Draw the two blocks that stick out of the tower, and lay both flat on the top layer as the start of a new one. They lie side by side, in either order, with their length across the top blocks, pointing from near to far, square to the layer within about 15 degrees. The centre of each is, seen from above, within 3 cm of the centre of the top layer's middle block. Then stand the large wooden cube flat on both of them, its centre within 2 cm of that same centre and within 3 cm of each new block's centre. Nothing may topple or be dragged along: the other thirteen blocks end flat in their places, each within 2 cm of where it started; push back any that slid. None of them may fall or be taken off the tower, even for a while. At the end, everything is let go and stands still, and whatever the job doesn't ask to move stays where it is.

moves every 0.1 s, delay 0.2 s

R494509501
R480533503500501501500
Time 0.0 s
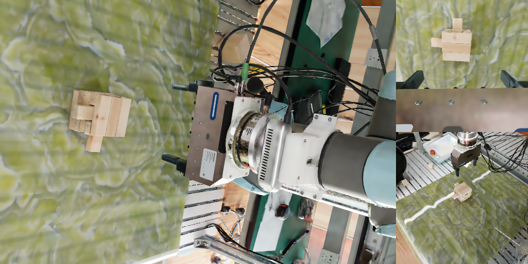C643 R622616203504600499477500403111

R465562505501502502500
R459581503501503503500
R465579501501503502500
R477557499
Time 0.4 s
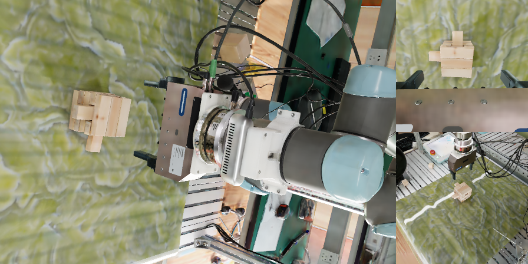C643 R614630204502600499475500403111

R490527499
R498507499
hold
hold
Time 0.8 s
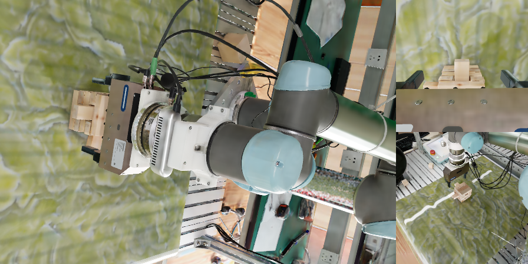C643 R606648204501600500473500404111

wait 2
R500502500500500501494
R501504500500500501494
R502506499500500500488
R502505500500500500488
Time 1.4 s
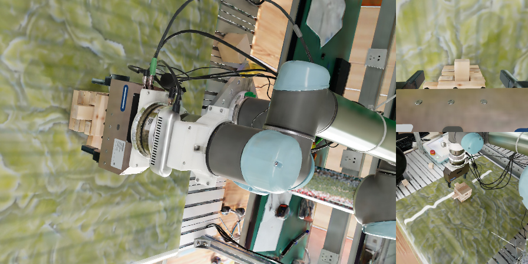C643 R606649203500600500473500404107

R501503500500500500488
R501504500500500500488
R501503500500500500488
R501504500500500500488
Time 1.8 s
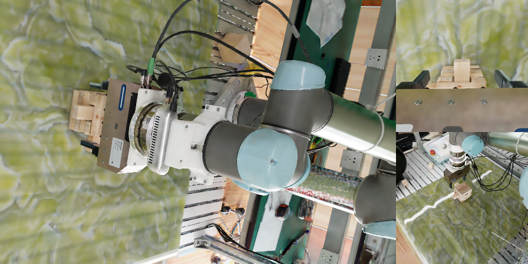C643 R607651203500600500473500404091

R501504500500500500488
R500503500500500500488
R501503500500500500488
R500503500500500500488
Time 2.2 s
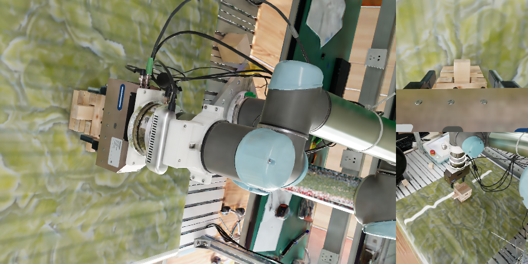C643 R607652203500600500473500404076

R501504500500500500488
R500503500500500500488
R501503500500500500488
R500503500500500500488
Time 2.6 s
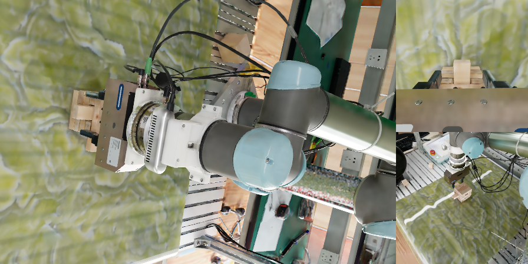C643 R607652203500600500473500404058

R500503500500500500488
R500503500500500500491
R501504500500500500495
R501504500
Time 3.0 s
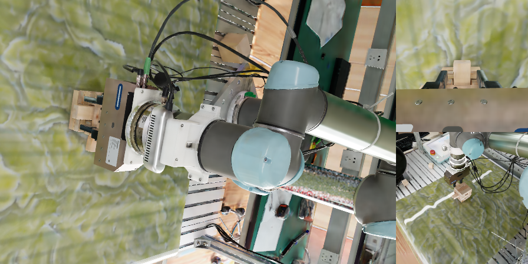C643 R607653203500600500473500404041

R500503500
R500502500500500499494
R500502500500500499494
R500501500500500500488
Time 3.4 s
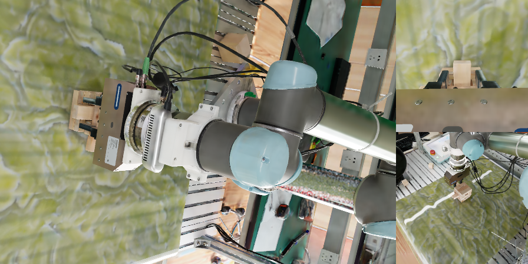C643 R607654203500600500473500404036

R499500500500500500488
R500500500500500500488
R500500500500500500488
R500500500500500500494
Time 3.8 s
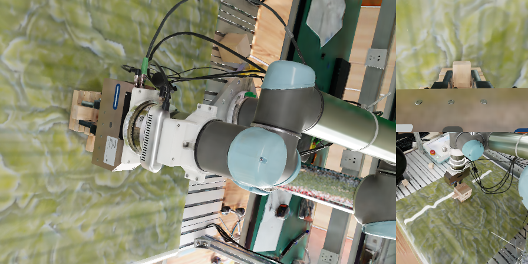C643 R607655203500600500473500404024

R500500500500500500494
R500500500500500500494
R500500501500500500504
hold
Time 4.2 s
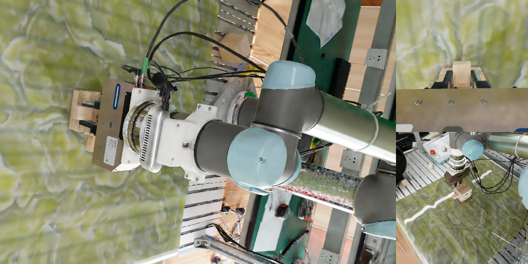C643 R607655203500600500473500404024

hold
hold
hold
R497499501500500500508
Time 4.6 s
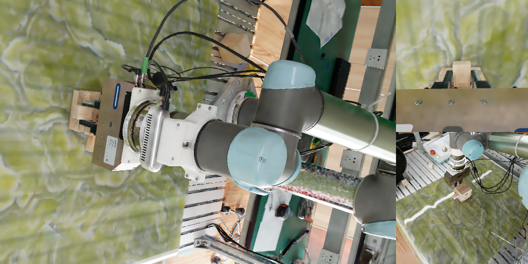C643 R607655203500600500473500404024

R495498501
R491498502
R489500503
R491501503
R494501501
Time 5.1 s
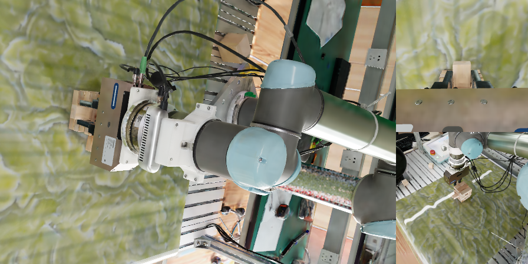C643 R605654204500600500473500404024

R498501500500500500514
R499501500500500500509
hold
hold
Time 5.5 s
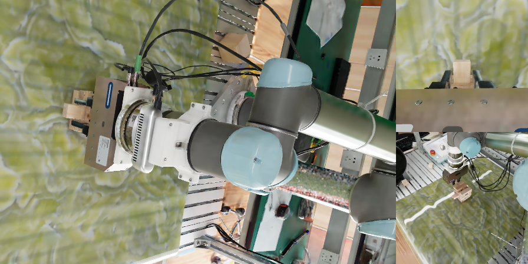C643 R603654204500600500473500404031

hold
hold
R502495499
R504490498
R508489497
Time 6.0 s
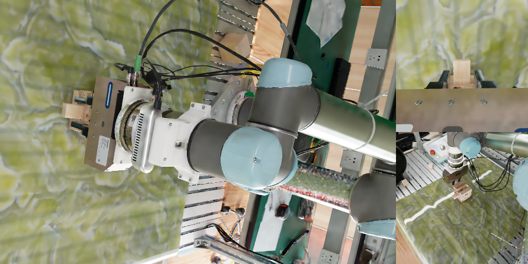C643 R603654204500600500473500404034

R510491497
R513495497
R513497496
R508498497
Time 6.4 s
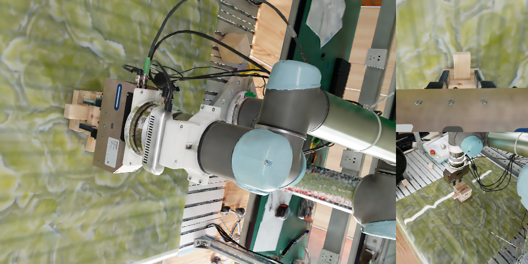C643 R606652203500600500473500404034

R505499498
R497499501
R492499503
R492504503
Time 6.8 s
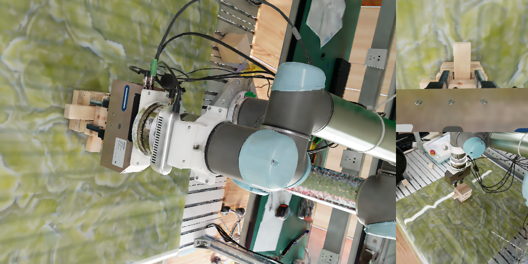C643 R609651203500600500473500404034

R497509500
R500510499
R501508499
R501504499500500500495
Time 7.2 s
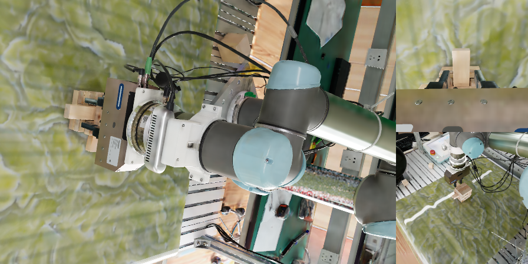C643 R607653203500600500473500404034

R501502499500500500495
R500500500500500500495
R500500500500500500495
R500499500500500500495
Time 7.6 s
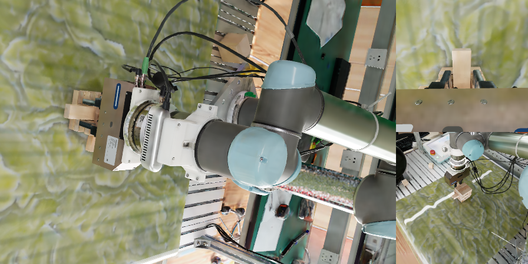C643 R608655203500600500473500404030

R500500500500500500495
R500500500500500500495
R499499500500500500495
R499499500500500500495
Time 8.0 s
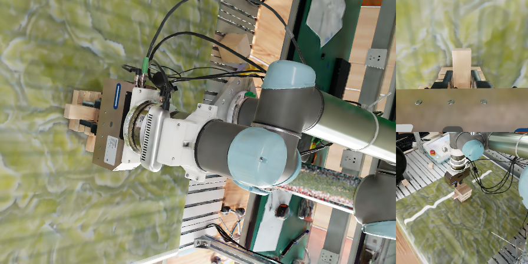C643 R608655203500600500473500404024

R500500500500500500495
R500499500502500508508
R499497500505500516500
R498494501507500522500
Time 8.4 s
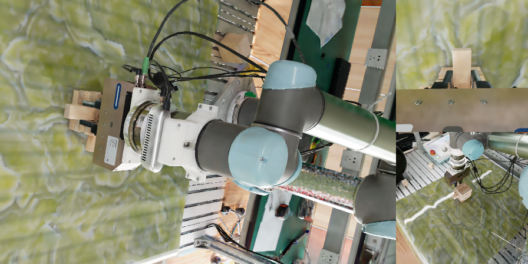C643 R607654203500600500473500404024

R497493501507500522500
R497493501506500522500
R498493501506500521500
R496495502505500516500
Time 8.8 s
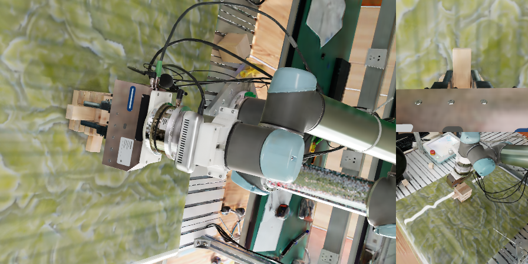C643 R606653203474596508473500404024

R494497502503500510500
R494499502502500505500
R495500502
R496501502
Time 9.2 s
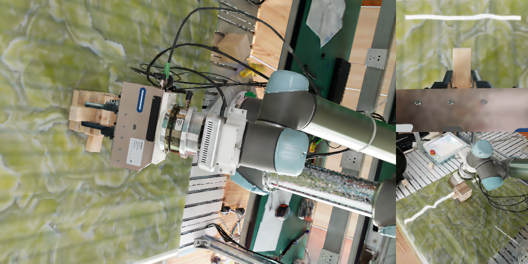C643 R605652204457589512473500404024

R495501501
R495500501
R495500501
R496499501
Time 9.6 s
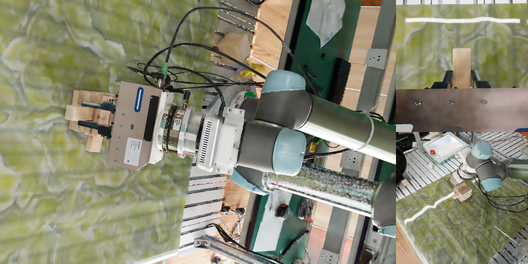C643 R603652204455588513473500404024

R497499501
R497500501
R497500502
R497500501
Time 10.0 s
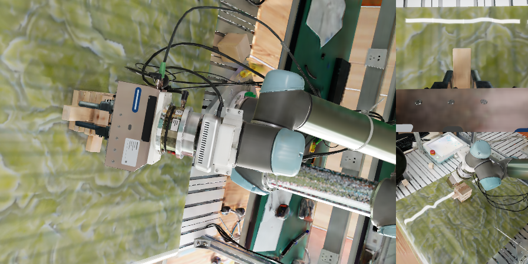C643 R602651205455588513473500404024

R497499501
R497500501
R497500501
R497500501
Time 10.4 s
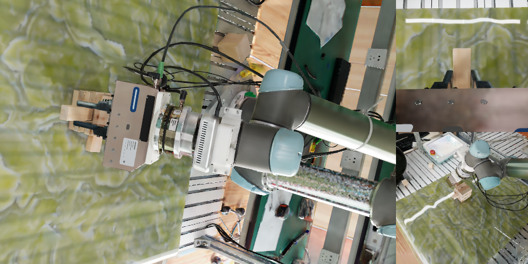C643 R601652205455588513473500404024

R497500501
R497499501
R497500501
R497500501
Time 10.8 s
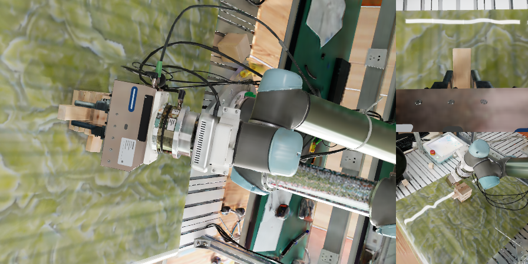C643 R600652205455588513473500404024

R497500501
R498499501
hold
hold
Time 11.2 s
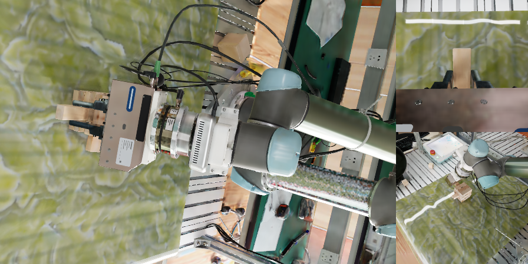C643 R599652206455588513473500404024

hold
R499494501499500498500
R498489501498500495500
R498488501498500494500
R498488501498500493500
R498487500498500493500
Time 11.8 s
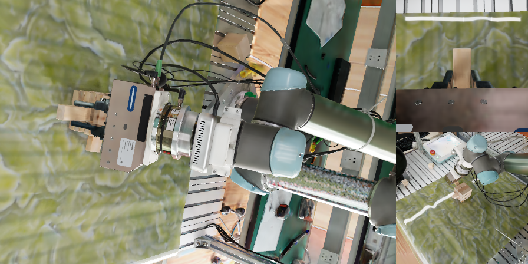C643 R599650206457590512473500404024

R498488500498500494500
R502489499498500493500
R506489500498500492500
R506489500498500493500
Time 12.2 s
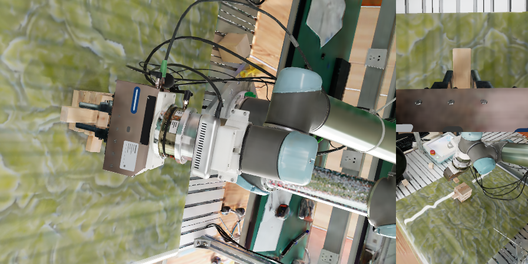C643 R598645206466594509473500404024

R509494499498499494500
R513498498498499493500
R512499498498500493500
R513500499498500494500
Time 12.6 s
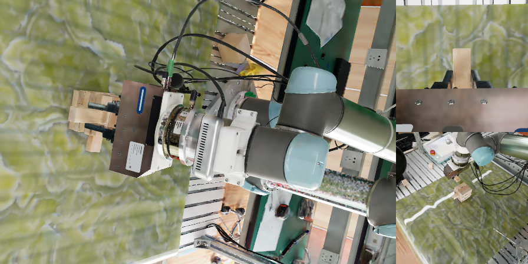C643 R601642206475596507474500404024

R514501498498500494500
R513501498498500495500
R512500499
R513501498
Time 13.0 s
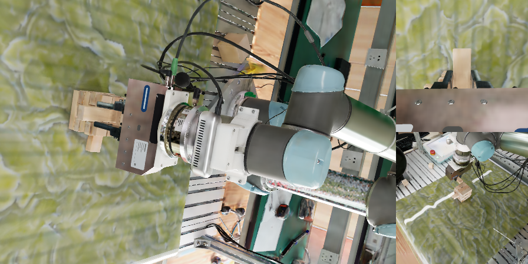C643 R606642205483598505474500404024

R513500499
R512500498
R512500499
R513501498
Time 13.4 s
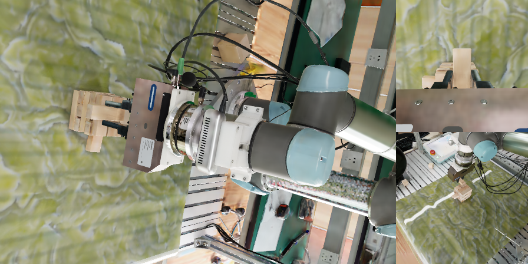C643 R610642205485599504473500404024

R508500499
R507500499
R508500499
R509500499
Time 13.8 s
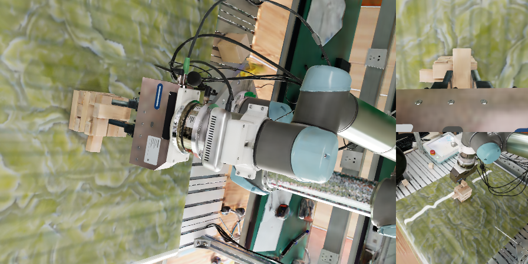C643 R614643204485599504473500404024

R508500498
R506500499
R506501499
R506501500
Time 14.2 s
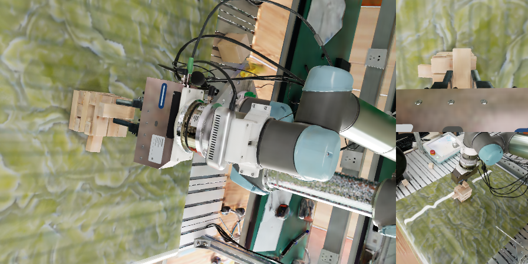C643 R617643204485599504473500404024

R506502499
R505502499
R504502499
R503501499
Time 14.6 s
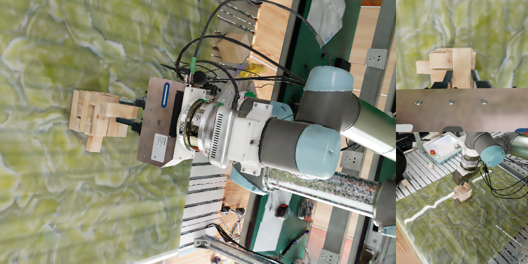C643 R619643204485599504473500404024

R503501499
R503501499
R503501500
R502501500
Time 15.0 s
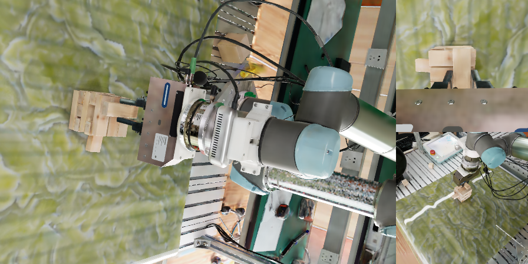C643 R620644204485599504473500404024

R501502500
R501502500
R501503500
R501503500
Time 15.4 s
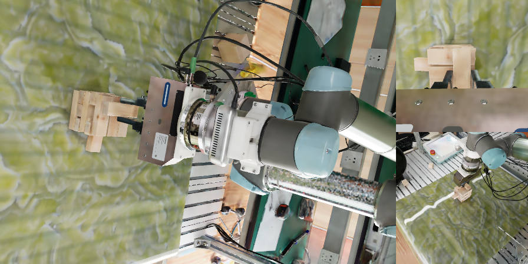C643 R621645204484599504473500404024

R501503499
R501503499
R501503499
R500503500
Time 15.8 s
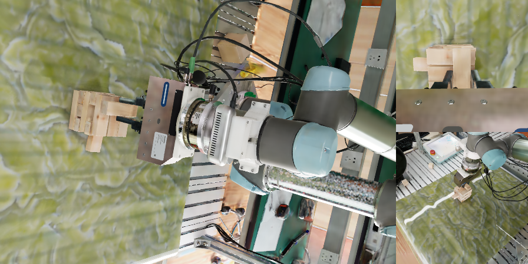C643 R621646204484599504473500404024

R500502500500499500514
R501502500500499500506
hold
hold
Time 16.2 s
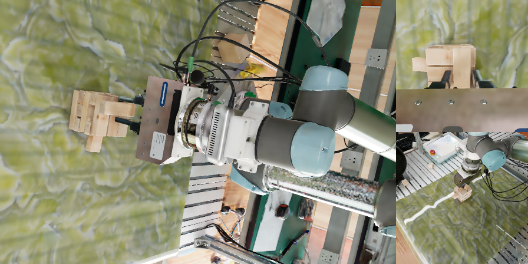C643 R621646204484599504474500404029

hold
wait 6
R500494499500503499500
R501488499500505499500
R501486498499513499500
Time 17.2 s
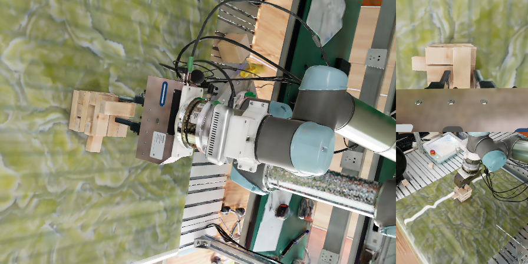C643 R621647204484599504474500403031

R500488497498518500500
R498493494498522499500
R497495492498521499500
R496498491498522499500
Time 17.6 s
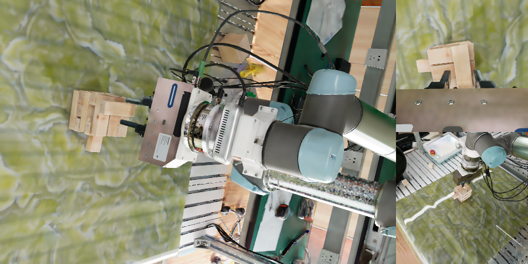C643 R622643203486599505458499409031

R495499491498522499500
R495500491498522499500
R495500491498521498500
R496501491498522499504
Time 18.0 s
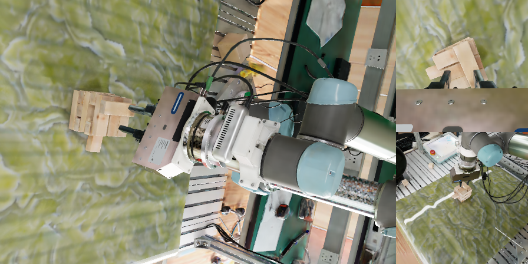C643 R620642199489599506434497425031

R495500490498522499500
R495500490498522499500
R495500491497521498500
R495501491497522498500
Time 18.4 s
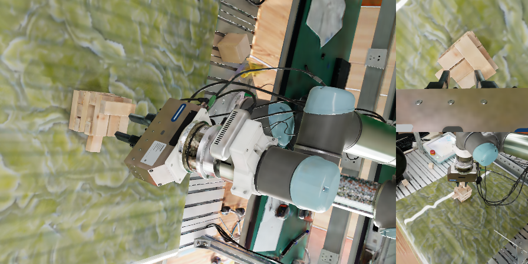C643 R619642196492599506416496446034

R495501491498522499500
R495500490498522499505
R496500491498521499505
R495500490498522499500
